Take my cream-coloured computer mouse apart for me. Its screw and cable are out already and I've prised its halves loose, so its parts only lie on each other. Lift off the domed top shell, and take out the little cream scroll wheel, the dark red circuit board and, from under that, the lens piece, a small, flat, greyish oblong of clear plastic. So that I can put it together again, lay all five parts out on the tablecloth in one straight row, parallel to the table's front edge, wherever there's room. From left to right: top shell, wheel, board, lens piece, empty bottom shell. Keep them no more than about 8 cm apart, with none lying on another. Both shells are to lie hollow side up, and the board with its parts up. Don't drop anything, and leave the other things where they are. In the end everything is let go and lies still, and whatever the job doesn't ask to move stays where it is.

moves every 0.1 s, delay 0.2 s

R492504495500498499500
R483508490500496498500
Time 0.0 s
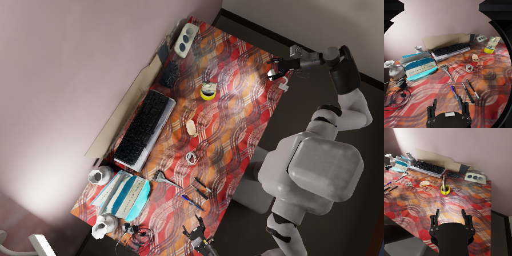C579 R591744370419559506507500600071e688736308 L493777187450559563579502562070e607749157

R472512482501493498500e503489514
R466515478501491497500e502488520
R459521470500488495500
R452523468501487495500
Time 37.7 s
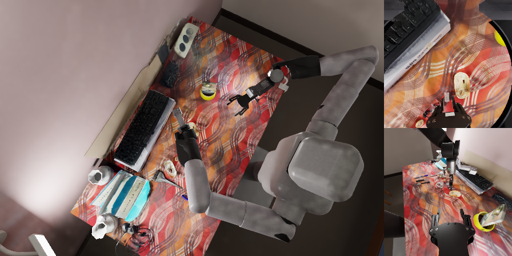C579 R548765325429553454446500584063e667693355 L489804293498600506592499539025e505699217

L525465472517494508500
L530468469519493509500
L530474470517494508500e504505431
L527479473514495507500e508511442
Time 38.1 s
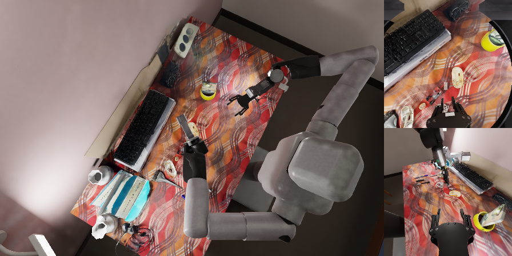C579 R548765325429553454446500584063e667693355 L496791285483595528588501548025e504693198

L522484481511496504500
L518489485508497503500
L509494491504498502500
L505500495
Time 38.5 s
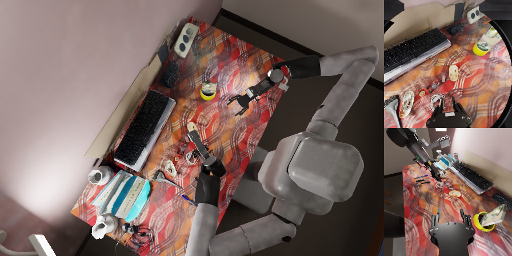C579 R548765325429553454446500584063e667693355 L503783277473587542584501554025e506694179

hold
hold
hold
hold
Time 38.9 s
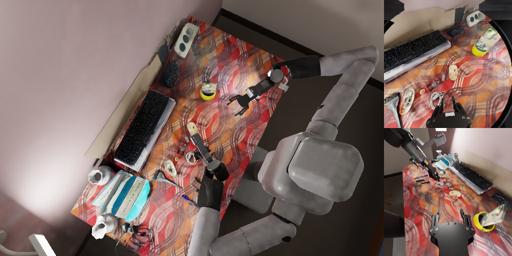C579 R548765325429553454446500584063e667693355 L505783276473586542584500554025e506695177

hold
hold
hold
hold
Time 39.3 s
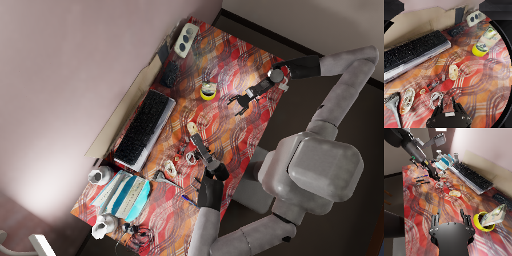C579 R548765325429553454446500584063e667693355 L504783276473586542584500554025e506695177

hold
hold
hold
hold
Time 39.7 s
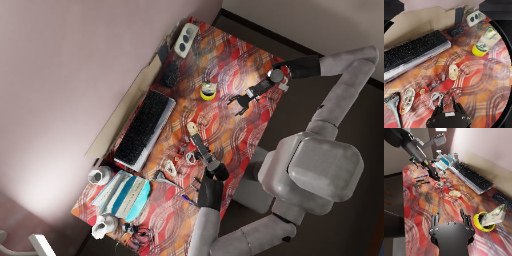C579 R548765325429553454446500584063e667693355 L504783276473587542584500554025e506695177

hold
hold
hold
hold
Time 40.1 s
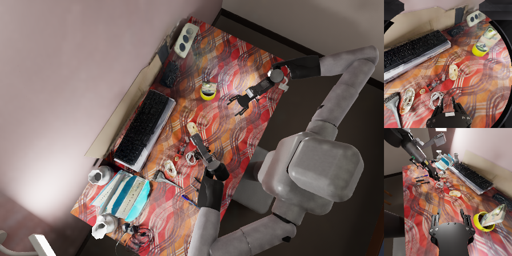C579 R548765325429553454446500584063e667693355 L504783276473587542584500554025e506695177

done
